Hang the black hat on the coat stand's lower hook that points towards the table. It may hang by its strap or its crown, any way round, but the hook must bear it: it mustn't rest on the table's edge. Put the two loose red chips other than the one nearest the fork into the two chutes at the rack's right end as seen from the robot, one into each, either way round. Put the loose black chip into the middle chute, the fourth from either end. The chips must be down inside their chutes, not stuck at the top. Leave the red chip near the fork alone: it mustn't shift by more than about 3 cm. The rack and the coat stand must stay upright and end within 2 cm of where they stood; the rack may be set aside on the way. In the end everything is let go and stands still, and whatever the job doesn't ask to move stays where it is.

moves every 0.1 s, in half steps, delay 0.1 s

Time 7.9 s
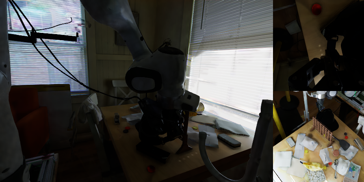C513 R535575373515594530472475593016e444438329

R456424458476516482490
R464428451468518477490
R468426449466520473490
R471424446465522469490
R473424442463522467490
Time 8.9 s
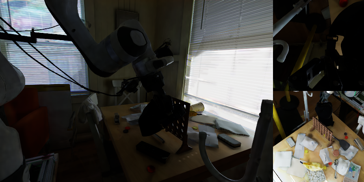C513 R531550361545589489486519597016e417432317

R490422431459522463490
R493438444469516470490
R496454458482512479490
R499468468491508487490
R499478470493508489490
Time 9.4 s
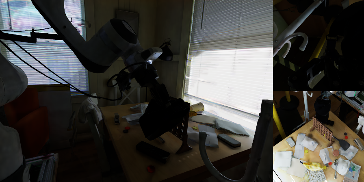C513 R529541354555577467499540592016e407433319

R500480474495506490490
R498482476495506490490
R496484480495504492490
R495488486497502494490
R495494492
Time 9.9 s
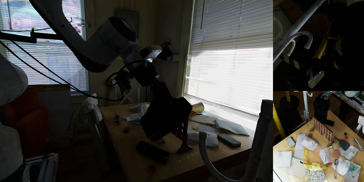C513 R529539351556574464502542591016e406433319

R496498496
hold
hold
R502502504
R502502504
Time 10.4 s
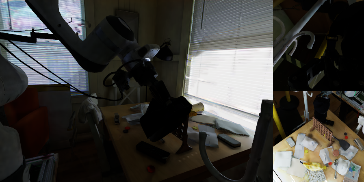C513 R528538350558573463504542590016e404434318

R502502504
R502502504
R502502504
R502502504
R502502504
R502502504
R502502504
R502502504
R502502504
R502502504
R502502504
R502502504
R502500504
hold
R499502488487506491490
R496504474476510482490
R493506460466516473490
R490506455461518469490
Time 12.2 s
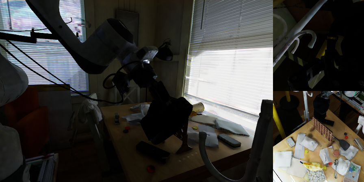C513 R529538350560570460505546589016e405433319

R490506451461520467490
R490504451461520467490
R490504449461520465490
R492504451459520465490
R495506446459518467490
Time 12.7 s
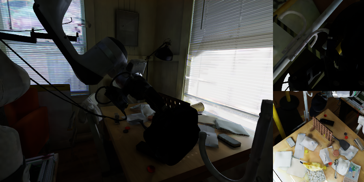C513 R526539341566541437528565571016e414433326

R499508446461518467490
R510510433468516473490
R520512424474514478490
R519510438483510485490
R519506440489508491490
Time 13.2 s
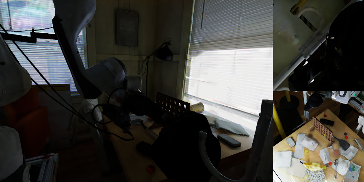C513 R526540331565515426545571554016e431435329

R517500444494504495490
R516494446496504496490
R512492449
R506502457
R501508466
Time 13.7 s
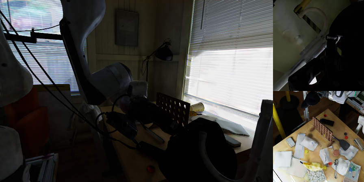C513 R530542322563511423549572550016e438436328

R498514472
R496514476
R494516480
R494516480
R494516482
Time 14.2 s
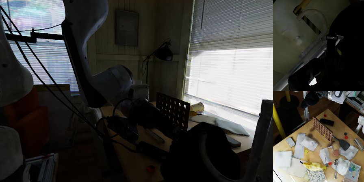C513 R531545320563511423548572550016e440436328

R494512482
R494504482
R496498482
R494496482
R494496482
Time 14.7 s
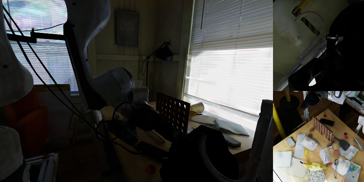C513 R531547320563512424548571551016e442437328

R494496482
R495498484
R495498488
R496498494
R496500498
hold
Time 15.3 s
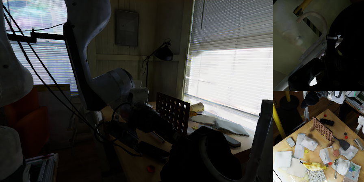C513 R531547318563510423549572549016e443437328

hold
hold
R498500500500498500514
R498498500500498500508
R498498500500500500508
hold
